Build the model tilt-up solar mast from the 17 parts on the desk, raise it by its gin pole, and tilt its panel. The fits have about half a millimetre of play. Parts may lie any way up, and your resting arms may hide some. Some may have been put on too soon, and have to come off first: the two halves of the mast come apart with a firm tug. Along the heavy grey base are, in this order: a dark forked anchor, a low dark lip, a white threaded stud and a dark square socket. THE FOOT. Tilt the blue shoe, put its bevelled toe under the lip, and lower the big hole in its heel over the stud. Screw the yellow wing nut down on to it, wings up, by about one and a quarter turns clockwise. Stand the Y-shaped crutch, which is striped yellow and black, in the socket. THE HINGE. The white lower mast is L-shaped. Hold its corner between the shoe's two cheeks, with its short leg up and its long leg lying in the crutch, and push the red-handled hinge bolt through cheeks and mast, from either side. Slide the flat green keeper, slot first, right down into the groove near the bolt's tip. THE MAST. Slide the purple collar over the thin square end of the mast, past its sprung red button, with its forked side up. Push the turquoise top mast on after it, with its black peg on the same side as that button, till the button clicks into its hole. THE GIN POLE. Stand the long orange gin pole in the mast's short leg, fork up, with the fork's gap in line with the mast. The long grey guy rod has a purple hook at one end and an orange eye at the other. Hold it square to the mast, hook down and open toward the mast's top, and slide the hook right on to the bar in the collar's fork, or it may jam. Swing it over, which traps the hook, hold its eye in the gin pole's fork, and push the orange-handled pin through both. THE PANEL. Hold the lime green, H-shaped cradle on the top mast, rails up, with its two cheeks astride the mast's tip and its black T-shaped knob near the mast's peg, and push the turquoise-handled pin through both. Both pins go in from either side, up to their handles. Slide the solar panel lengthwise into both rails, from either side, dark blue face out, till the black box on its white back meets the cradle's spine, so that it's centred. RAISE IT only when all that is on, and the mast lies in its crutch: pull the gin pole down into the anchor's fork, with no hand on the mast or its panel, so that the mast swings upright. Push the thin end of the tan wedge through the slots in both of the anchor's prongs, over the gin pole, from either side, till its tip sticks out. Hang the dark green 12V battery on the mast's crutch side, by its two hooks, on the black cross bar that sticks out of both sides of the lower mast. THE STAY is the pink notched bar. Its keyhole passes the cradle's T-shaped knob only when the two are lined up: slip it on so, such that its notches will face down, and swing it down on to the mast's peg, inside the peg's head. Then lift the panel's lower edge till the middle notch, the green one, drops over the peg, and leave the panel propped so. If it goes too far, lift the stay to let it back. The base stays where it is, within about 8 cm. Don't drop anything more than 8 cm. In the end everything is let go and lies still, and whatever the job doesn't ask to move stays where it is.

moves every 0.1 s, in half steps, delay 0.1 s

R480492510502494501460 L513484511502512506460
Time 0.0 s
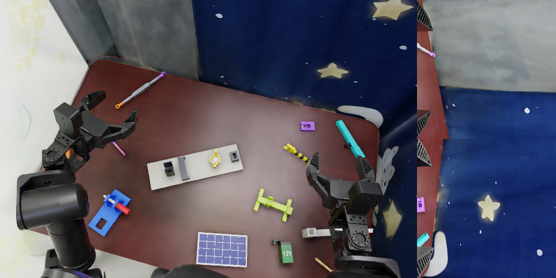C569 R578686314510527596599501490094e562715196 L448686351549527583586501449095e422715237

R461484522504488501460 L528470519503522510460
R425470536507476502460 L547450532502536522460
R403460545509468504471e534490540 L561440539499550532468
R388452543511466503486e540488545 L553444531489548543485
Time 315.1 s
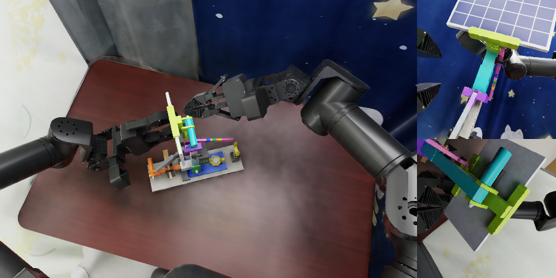C569 R487667330410542493467441574000e582632264 L484685333592471526535592481034e381653275

hold
hold
hold
R492502500
R482506497
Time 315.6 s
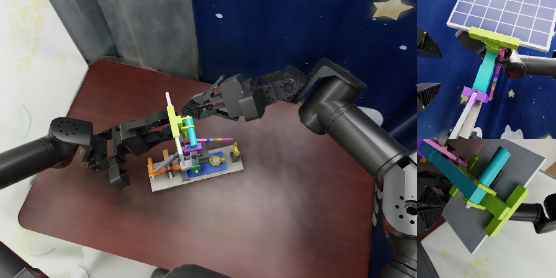C569 R486667330410542493466441573000e581632265 L484685333592471526535592481034e381653275

R477508494
R477510494
R482502495498500507500
R484496494497500511500
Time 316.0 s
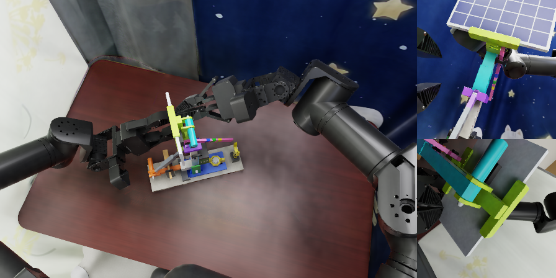C569 R482668329409541493467441574000e579633265 L484685333592471526535592481034e381653275

R486494494496500514500
R486488496496500516500
R484488496498500515500
R485488498498500513500
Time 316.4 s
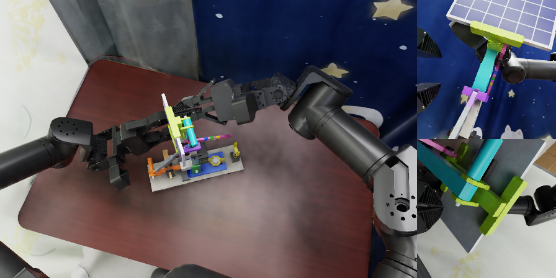C569 R480666329406532492473440575000e579636266 L484685333592471526535592481034e381653275

R486486496496500514500e502530499
R489484497496500516500e504532499
R491484496496500516500
R491484498498500513500
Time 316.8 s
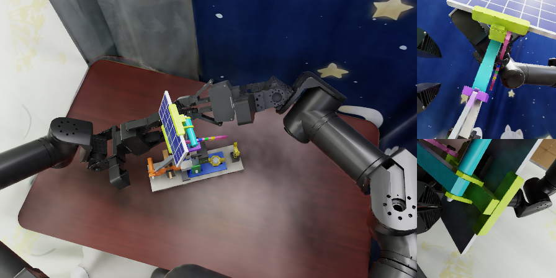C569 R477664328403523492479439577000e579641266 L484685333592471526535592481034e381653275

R489482499498500515500
R491480498496500516500
R493482498496500516500
R493480498498500515500
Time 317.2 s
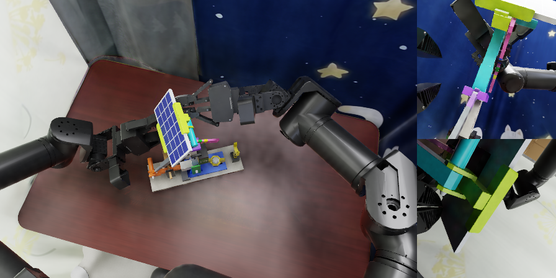C569 R476661328401513491485439578000e578645266 L484685333592471526535592481034e381653275

R494482500498500513500
R496480499498500513500
R498488499498500509500
R498494501
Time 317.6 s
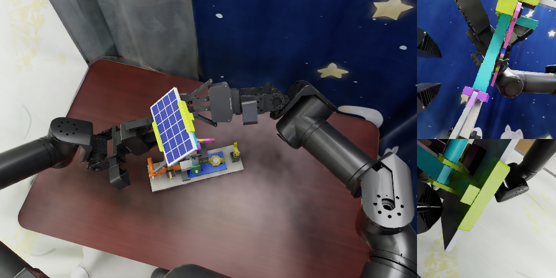C569 R475658327400504491491439579000e578648266 L484685333592471526535592481034e381653275

R498496501
hold
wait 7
R502504499501500496500
R502510501502500491500
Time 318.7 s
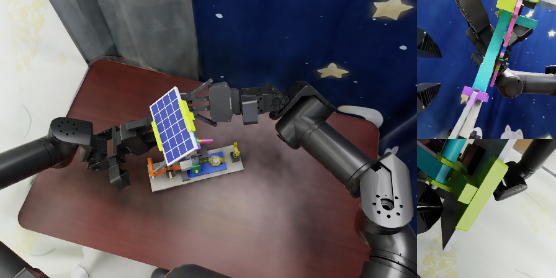C569 R475657328400503491491440579000e577648266 L484685333592471526535592481034e381653275

R504514501503500489500
R506516500503500489500
R506518500501500489500
R506518500501500489500
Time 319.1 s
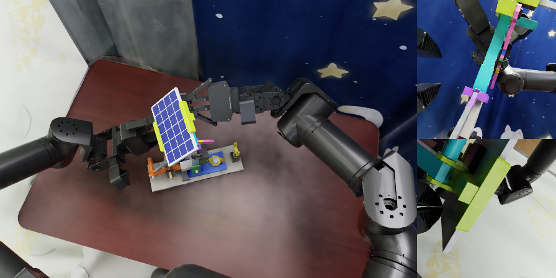C569 R475659328401509492488439578000e578646266 L484685333592471526535592481034e381653275

R508520500502500487500
R511520501504500484500
R513520502503500482500
R518522503503500480500
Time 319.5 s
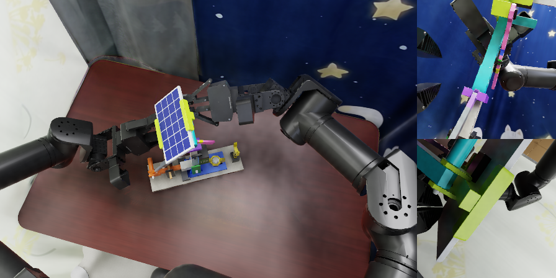C569 R476661328402517492483438577000e579643266 L484685333592471526535592481034e381653275

R536506510502500487500e517494493
R554486515e520502490
R565474525500504500532
R565474525500504500532
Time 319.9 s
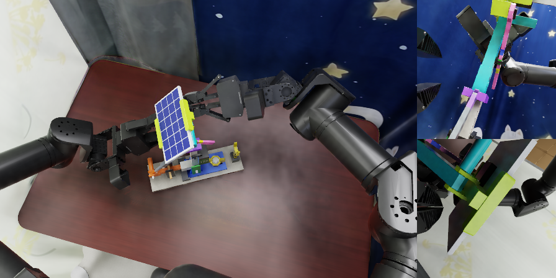C569 R483660329403524491478439576002e581641265 L484685333592471526535592481034e381653275

R556480519499502498525
R544484516501502498510
R526492509
R512498507
